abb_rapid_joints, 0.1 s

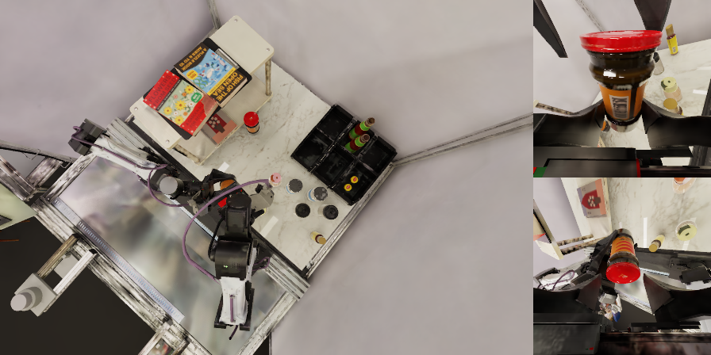R joints 35 67 102 -91 -12 52, 125 -138 341, 33 49 -81, -11 -83 -54, 85. L joints -81 79 44 35 -27 37, 165 -94 251, 59 -80 -2, -65 -47 -60, 64. Camera 200 -243 1024, 9 9 -99, 64 -77 -1
T_ROB_R: MoveAbsJ [34.8,67.4,102.4,-91.0,-11.9,51.7], vmax, fine, tool0;
T_ROB_R: g_MoveTo 85.2;
T_ROB_L: MoveAbsJ [-80.6,79.4,44.1,34.9,-27.1,37.0], vmax, fine, tool0;
T_ROB_L: g_MoveTo 63.6;

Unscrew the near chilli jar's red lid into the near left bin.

T_ROB_R: MoveAbsJ [35.3,67.0,101.0,-89.9,-10.9,52.1], vmax, fine, tool0;
T_ROB_R: g_MoveTo 82.4;
T_ROB_L: g_MoveTo 46.3;
